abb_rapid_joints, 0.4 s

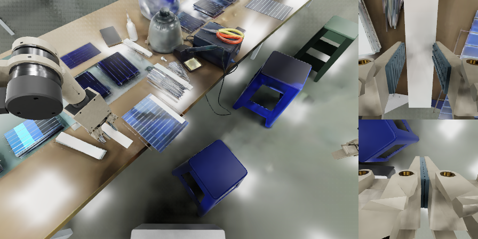R joints 82 68 82 94 -14 35 -13, 505 -465 100, 1 0 -100, 5 -100 0, 0. L joints -62 83 30 -85 -116 67 -125, 592 232 54, 0 0 -100, 85 -53 0, 29. Base. Head 0 62. Camera 382 0 542, 47 0 -88, 0 -100 1
T_ROB_R: MoveAbsJ [82.1,67.9,81.7,94.2,-14.2,35.0,-13.3], vmax, fine, tool0;
T_ROB_R: g_MoveTo 0.0;
T_ROB_L: MoveAbsJ [-62.1,83.4,29.5,-84.7,-116.1,67.5,-125.0], vmax, fine, tool0;
T_ROB_L: g_MoveTo 28.8;
Set_base [0.0,0.0,0.0];
Set_head [0.1,62.0];

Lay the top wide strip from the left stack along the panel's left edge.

T_ROB_L: MoveAbsJ [-60.9,87.6,28.8,-78.8,-117.4,68.8,-121.7], vmax, fine, tool0;
T_ROB_L: g_MoveTo 23.9;
Set_base [-0.1,0.1,0.0];
